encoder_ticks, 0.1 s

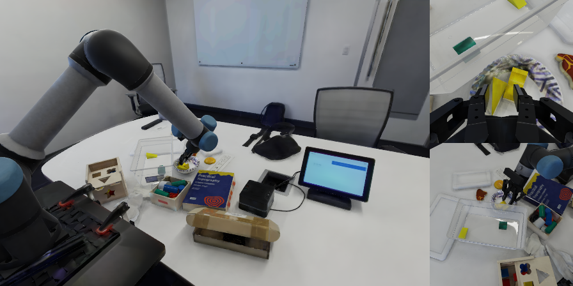R joints -203 -40 92 -125 -60 -121, 651 3 72, -4 56 -83, 100 6 -1, 34. Camera -59 -619 656, 76 46 -47, 50 -86 -3
-262,1598,3096,622,1365,669,34

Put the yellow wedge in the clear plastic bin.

-254,1613,3100,601,1368,677,35
